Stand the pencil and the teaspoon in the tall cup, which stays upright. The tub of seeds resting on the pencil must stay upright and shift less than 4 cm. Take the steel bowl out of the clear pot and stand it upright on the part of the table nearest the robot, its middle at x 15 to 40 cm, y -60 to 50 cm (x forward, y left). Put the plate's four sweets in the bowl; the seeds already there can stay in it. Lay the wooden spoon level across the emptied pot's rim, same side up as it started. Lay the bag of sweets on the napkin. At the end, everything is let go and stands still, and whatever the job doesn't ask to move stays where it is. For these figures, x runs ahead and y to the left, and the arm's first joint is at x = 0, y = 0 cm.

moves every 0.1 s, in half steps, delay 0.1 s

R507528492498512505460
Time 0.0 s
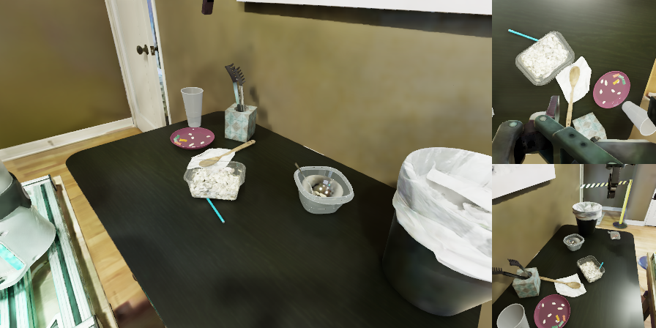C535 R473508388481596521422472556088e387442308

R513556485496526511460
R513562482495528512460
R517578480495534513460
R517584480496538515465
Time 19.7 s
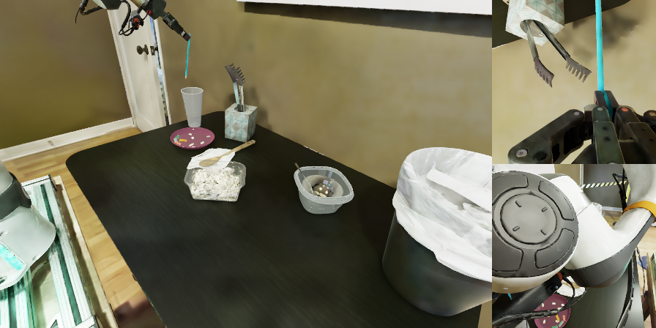C535 R445535512568566531462496592006e416465375

R505526560495490480495
R503532552496492479495
R503530547497492481495
R501524542497492481495
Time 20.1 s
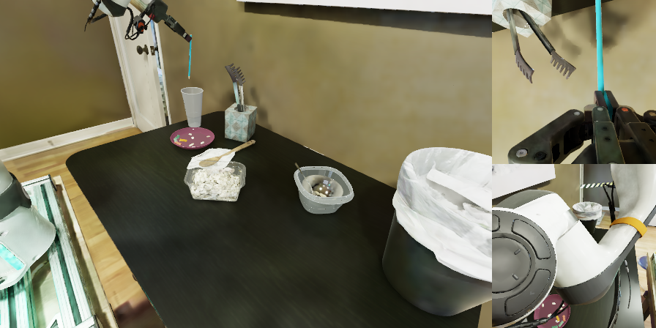C535 R445538519570563534457499590006e415470381

R501518538496494484495
R501514533497494486495
R500512531497494486495
R501510529499494485495
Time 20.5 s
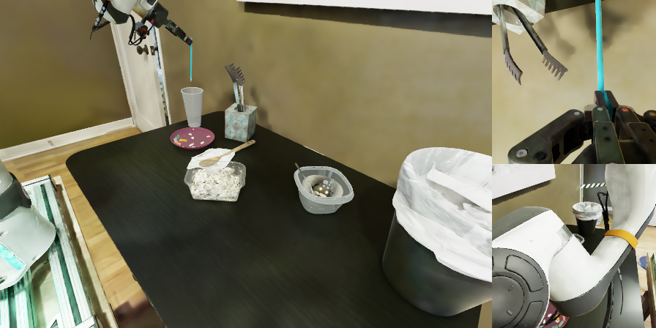C535 R445541523571561535455501589006e415474384

R501512520496496488495
R499512512495496489495
R500508509496498491495
R501506506496498491495
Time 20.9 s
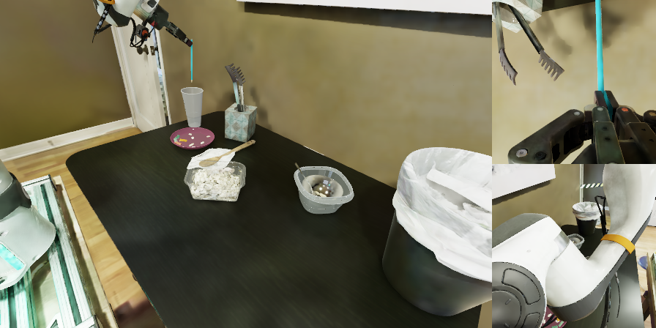C535 R444542524571560536453503588006e415476385

R501504506497498490495
R501504506497500490495
R501504506498500492495
R501504506498500492495
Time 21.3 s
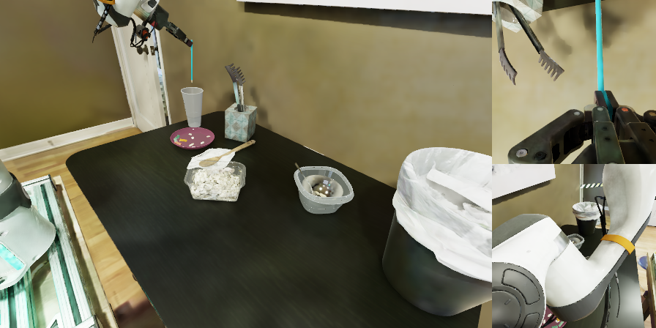C535 R444542524571560536453503588006e414476385

R498502505498500492495
R500500504499500494495
hold
R504498500
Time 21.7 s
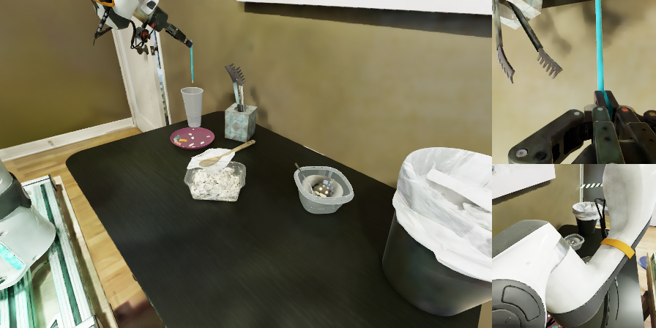C535 R444543525573558536452505588006e413477386

R504498498
hold
hold
hold
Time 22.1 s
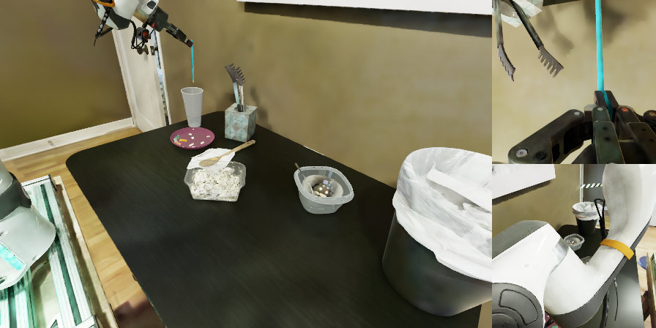C535 R444542525574558536453506588006e413477387

hold
R495530498
R492560497504500498495
R490576498
R487594495507500501495
R486598494508500503495
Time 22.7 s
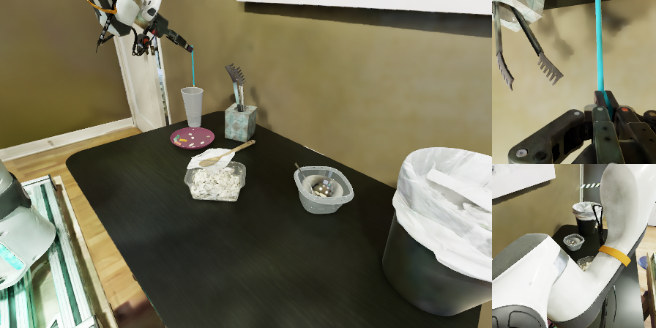C535 R444549525575557535453507588006e413480388

R485598492506498504495
R487596491506498504495
R487596491506498504495
R488594493506498504495
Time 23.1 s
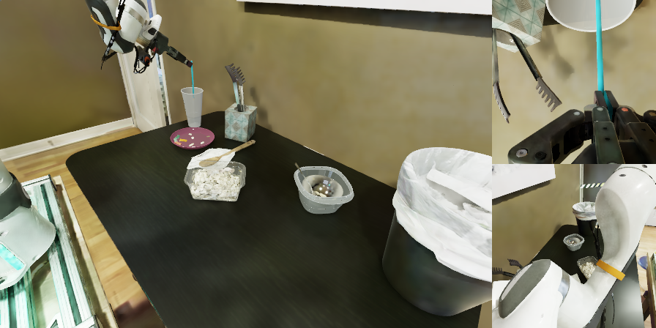C535 R443562525575556535453508588006e413484391

R488568495507498505495
R489560496507500505495
R490550498507500505495
R490546498507498505495
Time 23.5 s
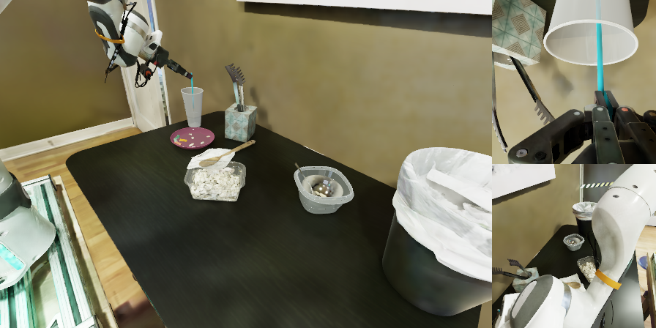C535 R442575523575556535454508588006e412489393

R489544501507498505495
R489540501507498505495
R492534502507498505495
R492528502507500505495
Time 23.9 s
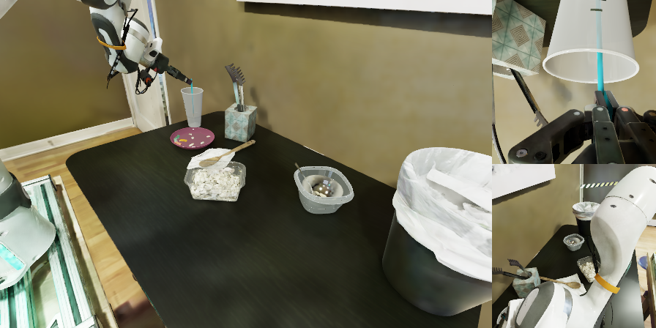C535 R442581523575556535453508588006e412491394

R493526504507500505495
R491520504507500505495
R492518502504498504495
R490518498501498506495
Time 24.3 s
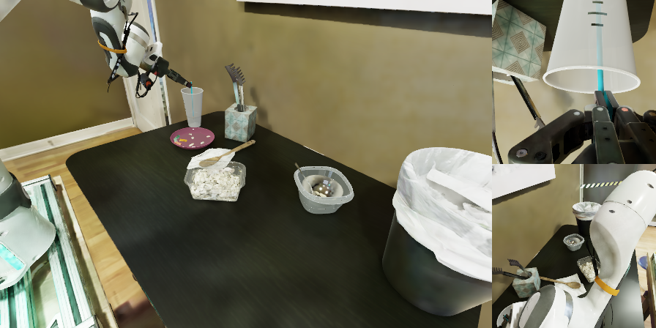C535 R441584522575556535454508588006e412492395

R493514499501498506495
R494510501503498505495
R494508501503498505495
R494508501503498505495
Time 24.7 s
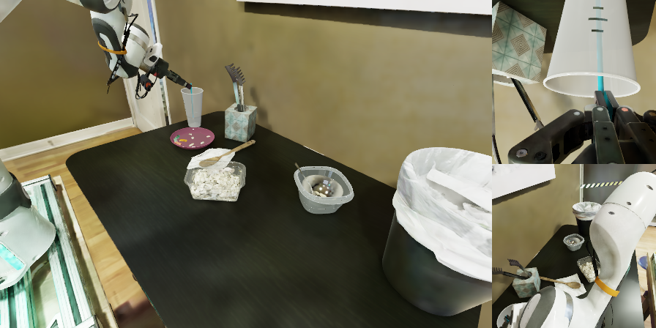C535 R441585522575556534453508588006e412493395

R494508501503498505495
R494508501503498505495
R496506500503500505495
R496506497
R496504497
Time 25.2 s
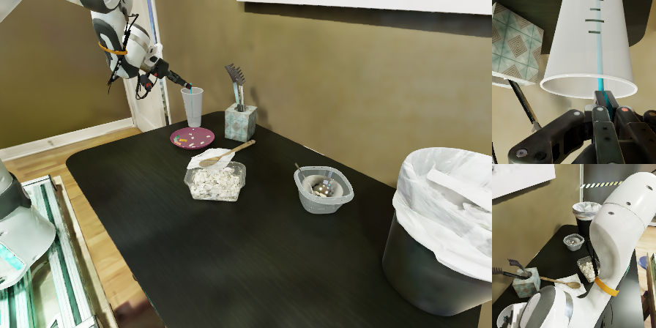C535 R441586522574557535452508588006e412493395

R497504495
R497502495
R497502495
R497502495
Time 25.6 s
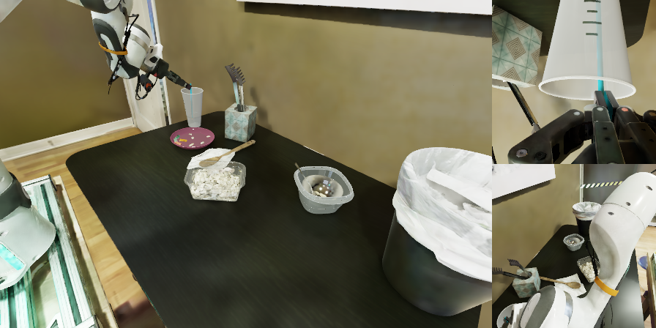C535 R441586523574557536453506588006e412493395

R498500496
hold
hold
hold
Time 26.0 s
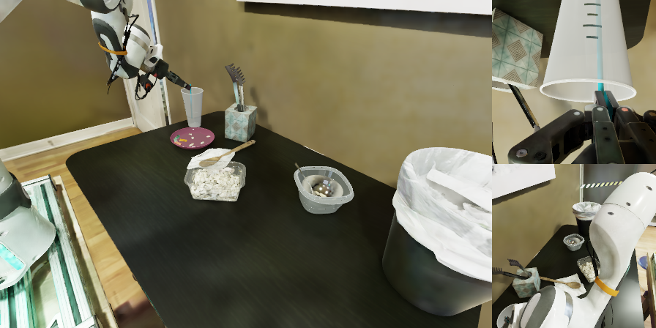C535 R440586522574558535453506588006e412493395

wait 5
R501496497500500500514
R501496497500500500514
R501496497500500500514
R501496497500500500510
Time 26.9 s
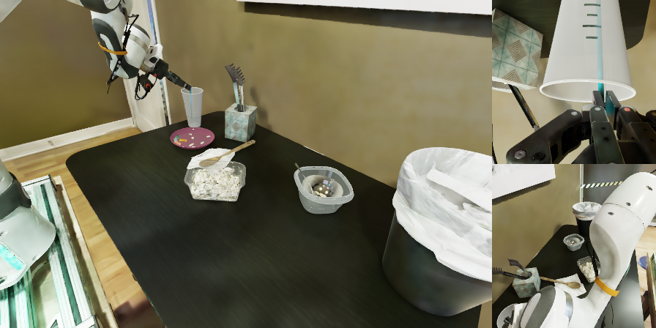C535 R440586522573558535453506588014e412493395

hold
hold
hold
hold
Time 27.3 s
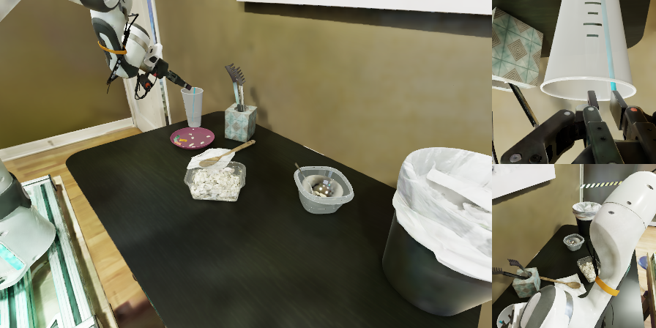C535 R440586522574558535453506588019e412492395

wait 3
R488474495
R474446488
R465420479491490500500
R456400470482480500500
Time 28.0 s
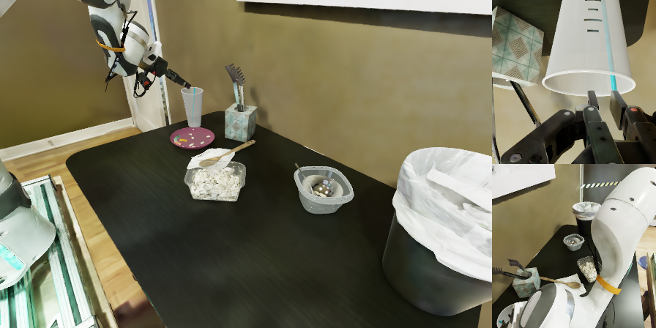C535 R439583521573558535453505588019e412489394

R487424451473472500517
R521454434468466503517
R542484432470470503514
R558504427470470503500
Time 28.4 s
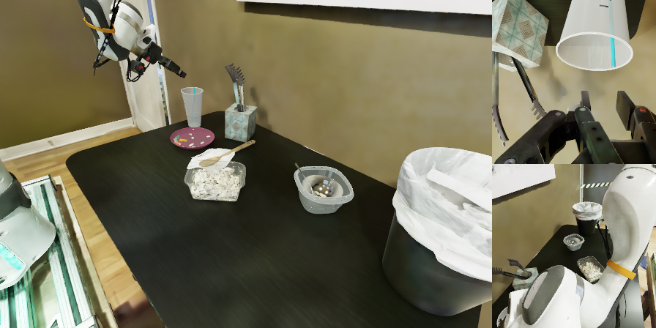C535 R437572516569562537444514582034e412478387

R558512427470468503500
R549510431473468504500
R549506431473468504500
R549502433472466503500
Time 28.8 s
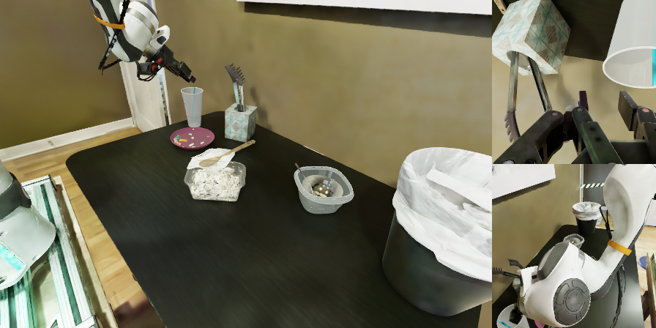C535 R448574506563568537434522572037e419471380

R547498437474466502500
R548498438474466502500
R549498438474466502500
R549498442474466502500
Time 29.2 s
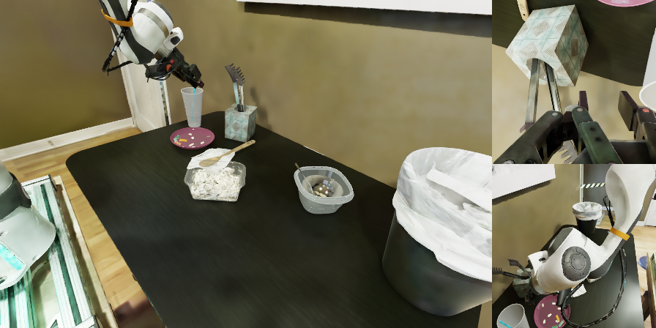C535 R457576495556574536424529559037e424466373

R550498444474466502500
R553498445474466502500
R550498448476466501500
R552496447476464501500
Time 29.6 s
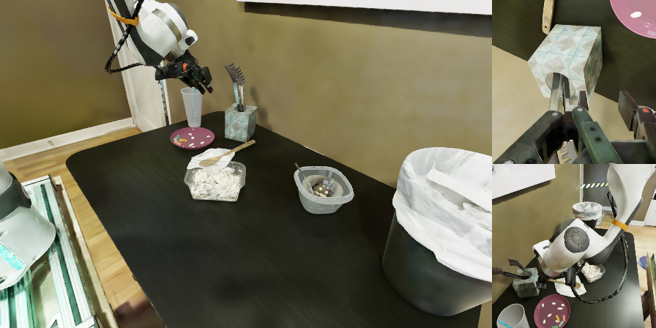C535 R467578484550580533417534544037e428463366

R552496447476464501500
R551496450476464501500
R552496452476464501500
R552496452476464501500
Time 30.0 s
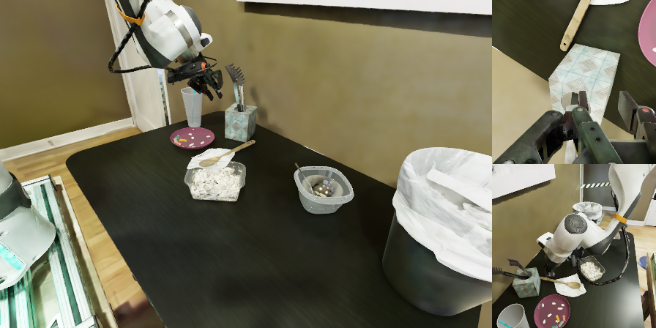C535 R476580474545584530412536531037e431461361

R549496455479464502500
R552496456479464502500
R554496455477462503500
R553496458479462502500
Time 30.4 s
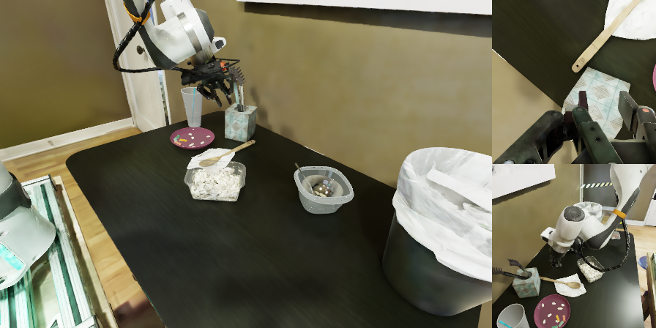C535 R486582463539589524408538512037e435460356

R555494457479462502500
R557496456477464503500
R555496457477464503500
R558498455474464502500
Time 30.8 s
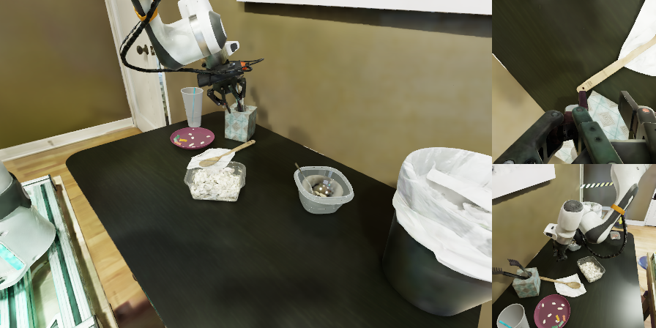C535 R496583452535592519407536494037e438460351

R561500456474464502500
R558500460475466503500
R564500462476464505500
R567500464476464505500
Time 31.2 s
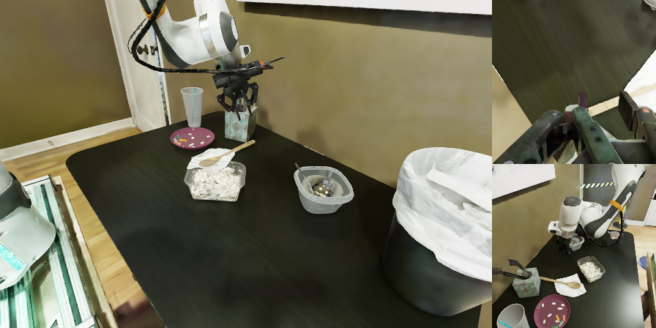C535 R504584441531594511409533477037e441460347

R570500470478466504500
R573504473478466504500
R576506473479464506500
R575508476479466506500
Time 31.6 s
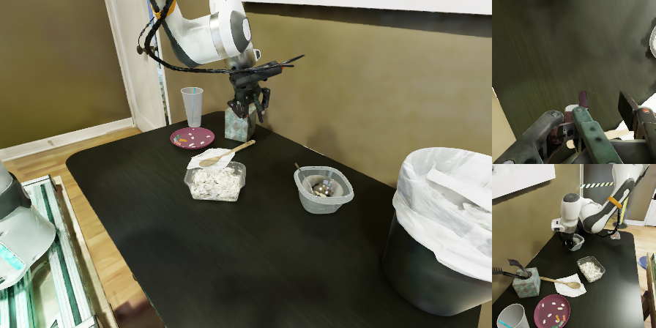C535 R513585430529596503412528461037e443461344

R579508474479466506500
R582508471479466506500
R580510472479466506500
R583510470479466506500
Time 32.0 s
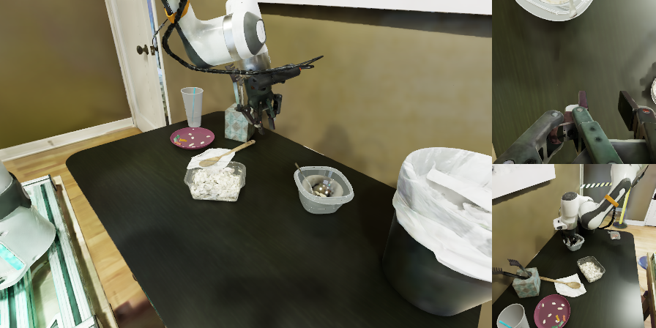C535 R522587421527596495418521446037e446463342

R586510466477466507500
R587510468479466506500
R588526474477464503500
R589542481476464501500
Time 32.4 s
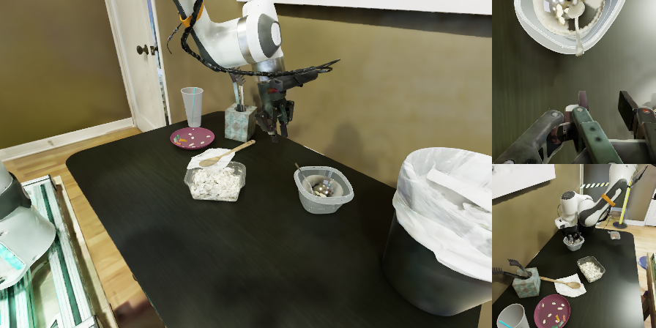C535 R531588411526596488426511434037e450466341

R581546491478466500500
R571560503484474499500
R560564513488480499500
R552560519490484498500
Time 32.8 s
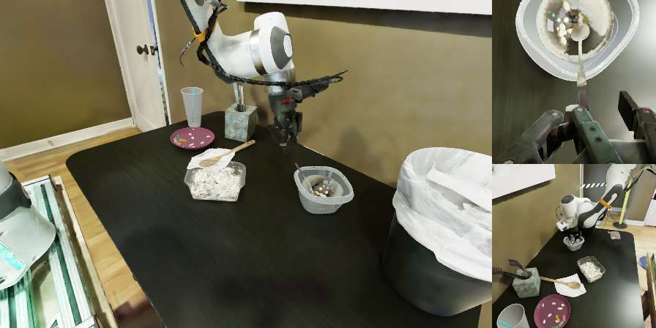C535 R539594405527595482434504425037e454471341

R548554521494486496500
R545548523496488497500
R543540523498488496500
R543534523500490496500
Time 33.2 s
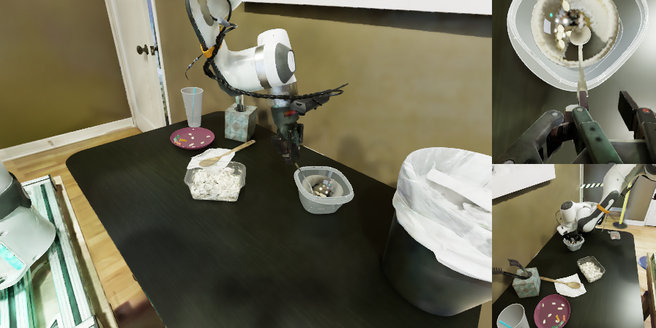C535 R541602403526594480436501423037e458476343

R542530526500490496500
R538528528500490496500
R537524529500490496500
R529520528499490498500
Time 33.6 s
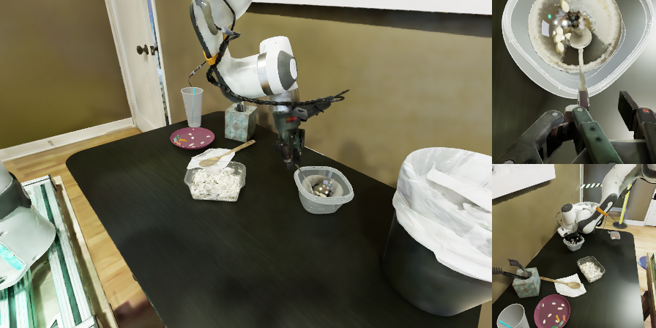C535 R543605402526594479436501423037e459478343

R521516525498490501500
R521512525498490501500
R521510525498490501500
R521508525500490500500
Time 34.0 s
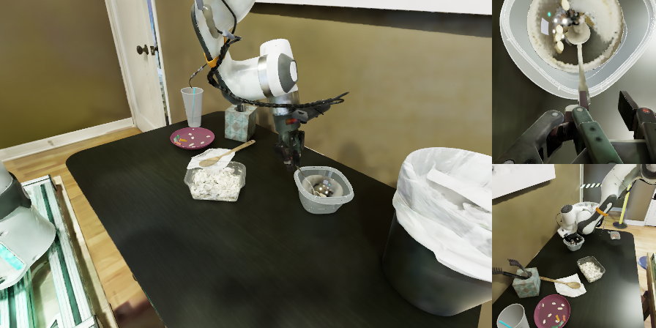C535 R543607402526594479436500423037e460479343

R521508525500492500500
R521508525500492500500
R521508525500492500500
R520508523499494498500
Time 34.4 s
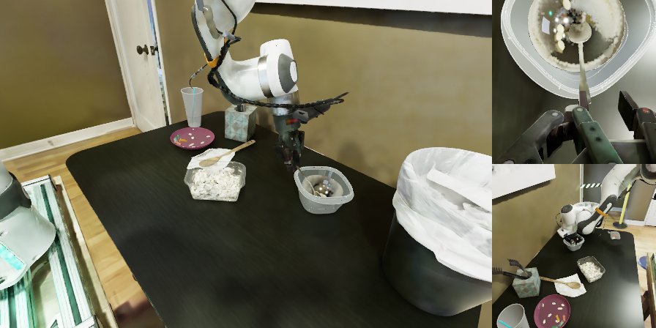C535 R543607402526594479437500422037e460479344

R519504520
R517500512
R511496504
R505494497
